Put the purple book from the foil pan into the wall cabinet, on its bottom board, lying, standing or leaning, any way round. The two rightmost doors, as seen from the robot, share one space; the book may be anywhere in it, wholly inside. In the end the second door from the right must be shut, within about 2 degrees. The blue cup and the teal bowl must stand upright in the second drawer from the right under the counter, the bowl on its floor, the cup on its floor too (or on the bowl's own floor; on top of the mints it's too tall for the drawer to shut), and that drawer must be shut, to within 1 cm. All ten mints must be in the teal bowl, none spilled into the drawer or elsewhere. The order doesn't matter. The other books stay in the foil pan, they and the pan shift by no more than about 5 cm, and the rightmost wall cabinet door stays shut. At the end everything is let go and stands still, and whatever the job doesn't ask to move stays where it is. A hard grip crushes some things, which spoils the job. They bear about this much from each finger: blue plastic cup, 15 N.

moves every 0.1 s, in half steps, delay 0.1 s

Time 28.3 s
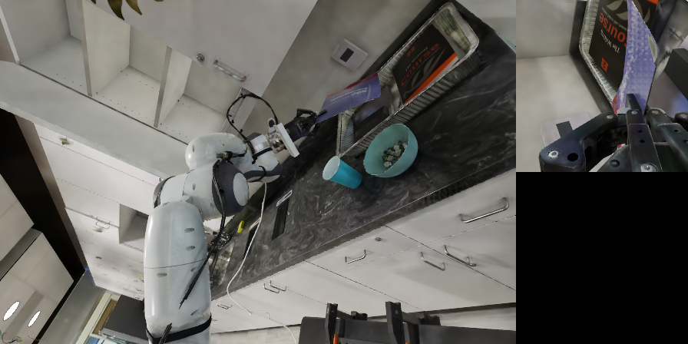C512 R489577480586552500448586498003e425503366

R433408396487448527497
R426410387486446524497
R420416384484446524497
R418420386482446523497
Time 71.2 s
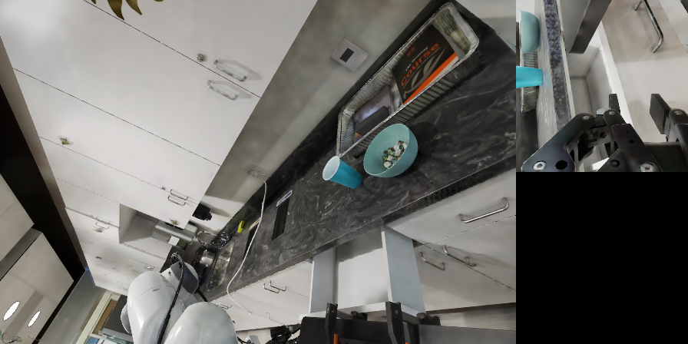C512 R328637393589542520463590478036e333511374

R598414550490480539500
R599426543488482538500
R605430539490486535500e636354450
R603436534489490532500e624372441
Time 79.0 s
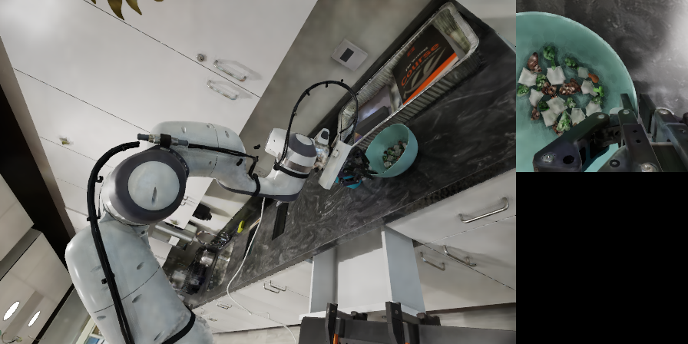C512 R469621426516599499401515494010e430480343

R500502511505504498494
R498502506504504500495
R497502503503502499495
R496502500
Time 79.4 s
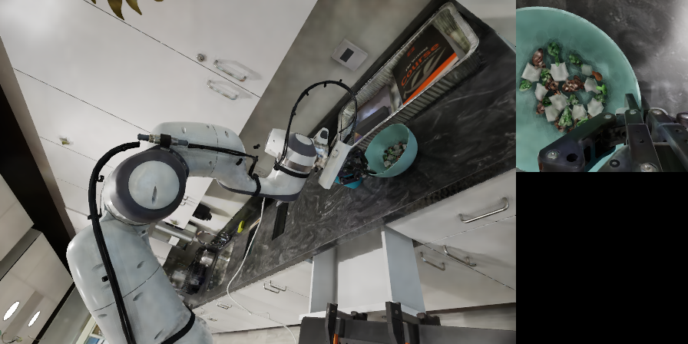C512 R470621427517599500402517496005e429480344

R494502498
R495502496
R495502496
R493482495
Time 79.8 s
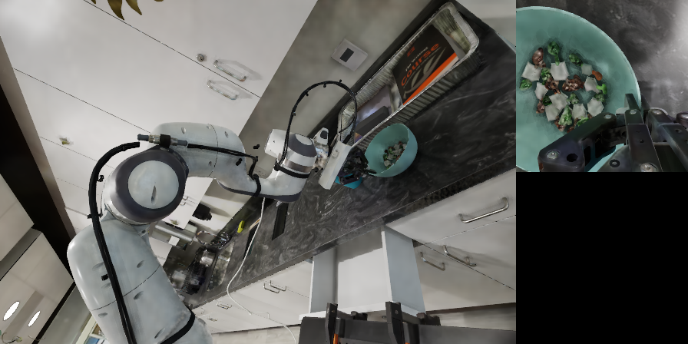C512 R470621428517598501402517497005e429480344

R493462495
R493428495
R493396495
R498406490
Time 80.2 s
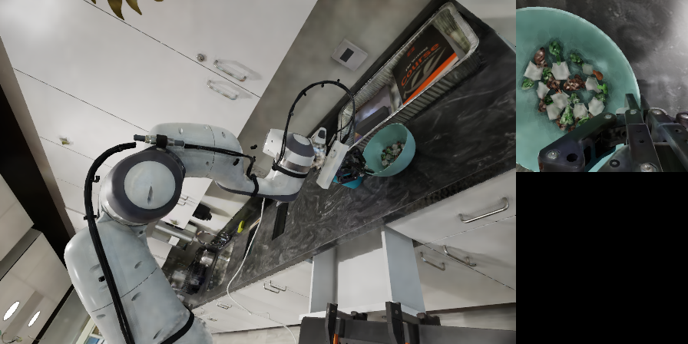C512 R469618429517599502402517498005e428479343

R501426481
R501454477493498501495
R498474478493498501495
R501482483495498502495
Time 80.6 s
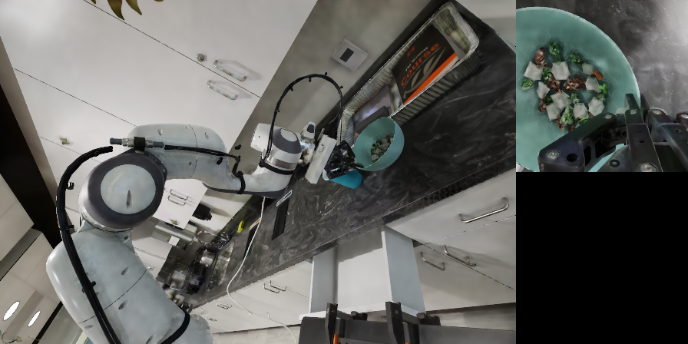C512 R469610429517598503402517498005e425474340

R502488490
R502494496
hold
hold
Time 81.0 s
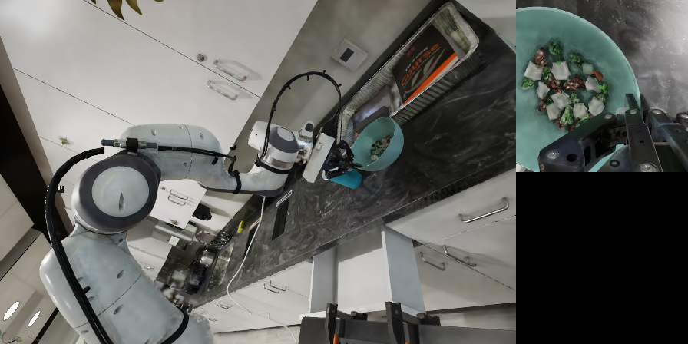C512 R469608427517599501401517497005e424472339

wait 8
R472504495500508500495
R443506485500514500495
R420506478500520500495
R405504473501524498495
R400498474502526496495
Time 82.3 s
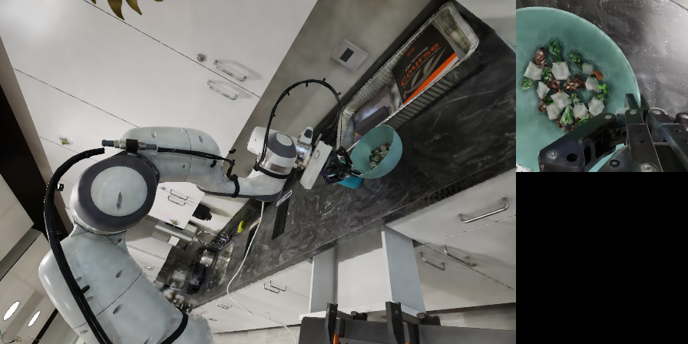C512 R462610425515599499401515502005e422471339

R403494473502524494495
R405492473504524495495
R404492475504524495495
R408494477504522495495
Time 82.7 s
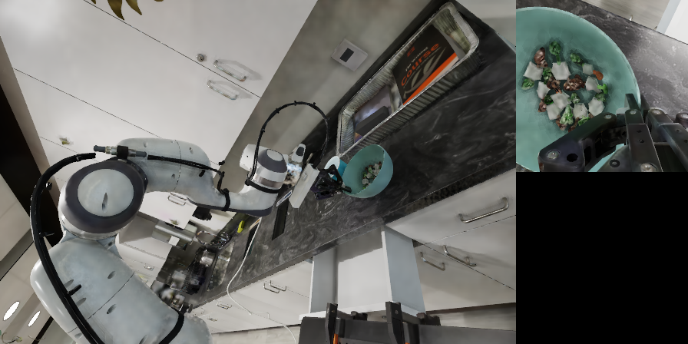C512 R448611422515599496402515513005e416468340

R404494480506522496495
R404494482506520496495
R405494484505520498495
R402494485505518498495
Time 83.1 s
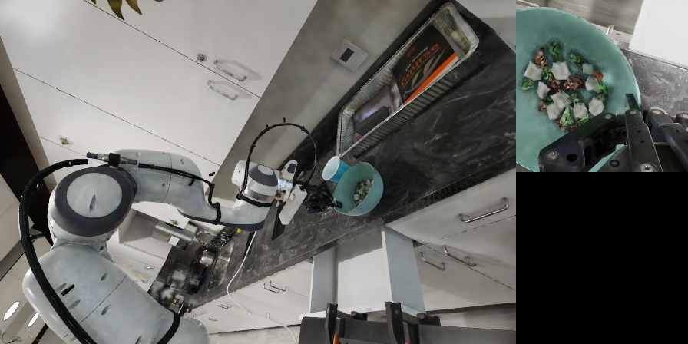C512 R434611419515599495404516522005e410464341

R401494487505518498495
R405494489505518498495
R402496490505518498495
R402498492505518498495
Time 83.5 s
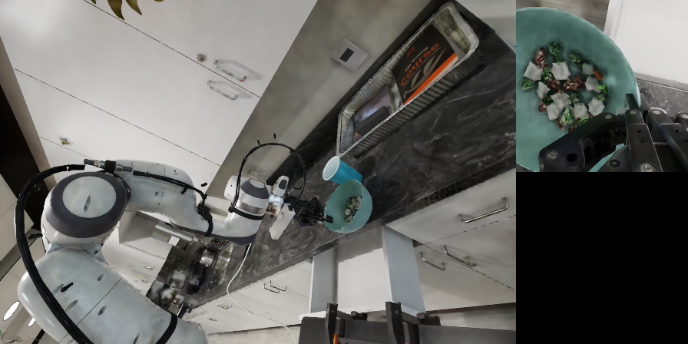C512 R419611417515599493406516529005e405462342

R405498493505518498495
R403500494505516498495
R403502494505516498495
R406504496503514497495e477496508
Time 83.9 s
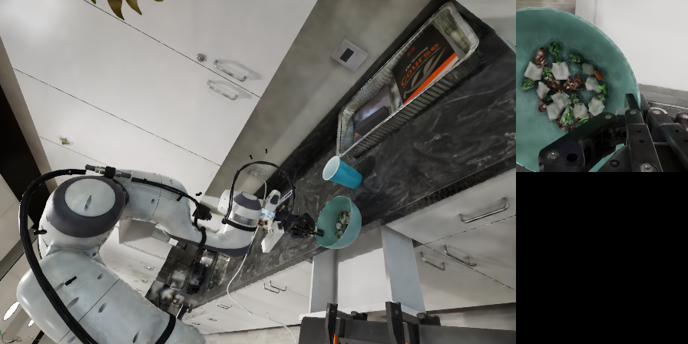C512 R405612416515599493408517535005e400461343

R406510496503514497495e483502515
R408514496503512497495
R412520498502512496495
R411532500502510496495
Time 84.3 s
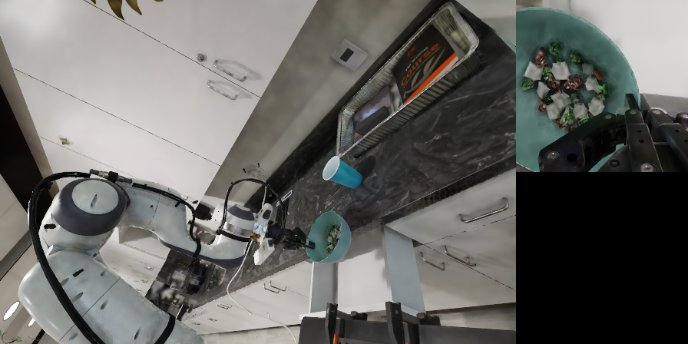C512 R391613416514599493410516541005e397461345

R410540504501508498495
R413544507501508498495
R417550513501506498495
R419556518499506497495
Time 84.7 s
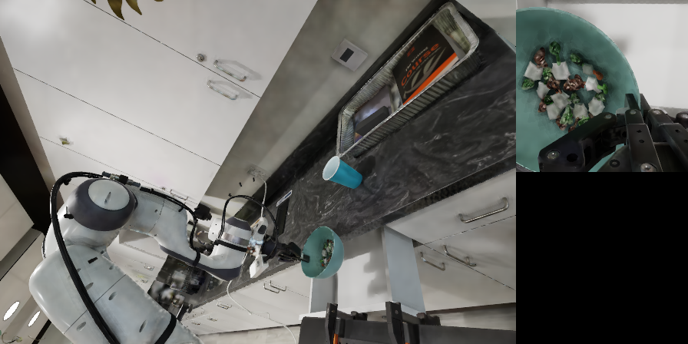C512 R377617415514599493412516544005e395463350

R422560520
R426570521
R430578523
R440580520
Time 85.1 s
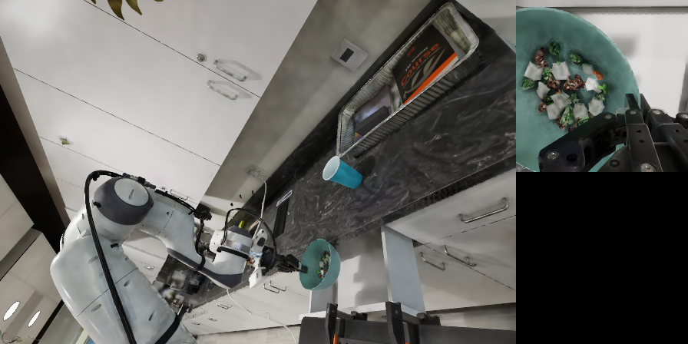C512 R365623416514599492412516545005e394469358

R457592519
R473602519
R482608518
R489616517
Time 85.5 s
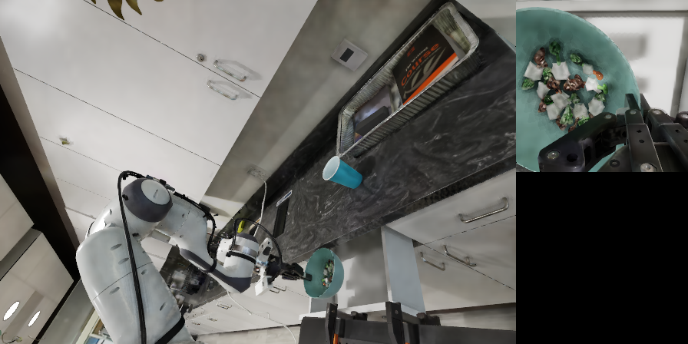C512 R359633417515598491412518545005e393477367

R489620517e508602570
R489622517e507604566
R488598514505502504495
R488592514505502504495
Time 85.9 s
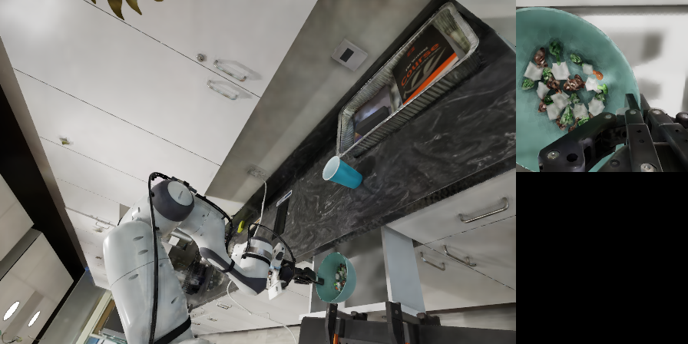C512 R359647418517598490413519545005e393488375

R488582512506502502495
R488576512
R486570512
R485560509
